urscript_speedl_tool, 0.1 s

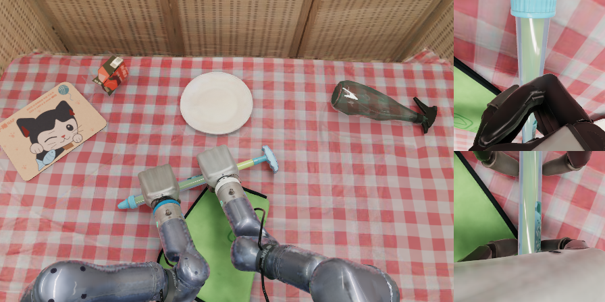R -26 827 244, -29 95 -10, -35 -1 94, 22, tips -5 95 111, -20 116 141, -26 79 95, -37 81 73, -56 79 71. L -115 830 212, 32 94 12, -35 0 94, 24, tips 13 93 114, 31 118 137, 29 79 81, 42 79 67, 57 78 57. Camera 861, 2 93 36, 100 -3 0

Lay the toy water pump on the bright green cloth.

speedl(in_tool([0.000, 0.000, 0.000, 0.00, 0.00, 0.00]), a=5) # right
rq_move(255) # right
set_thumb([0.000, 0.000, 0.000]) # right
set_index([0.000, 0.000, 0.000]) # right
set_middle([0.000, 0.000, 0.000]) # right
set_ring([0.000, 0.000, 0.000]) # right
set_little([0.000, 0.000, 0.000]) # right
speedl(in_tool([0.000, 0.000, 0.000, 0.00, 0.00, 0.00]), a=5) # left
rq_move(109) # left
set_thumb([0.003, -0.013, 0.013]) # left
set_index([0.000, 0.017, 0.002]) # left
set_middle([0.000, 0.000, 0.000]) # left
set_ring([0.000, 0.000, 0.000]) # left
set_little([0.000, 0.000, 0.000]) # left
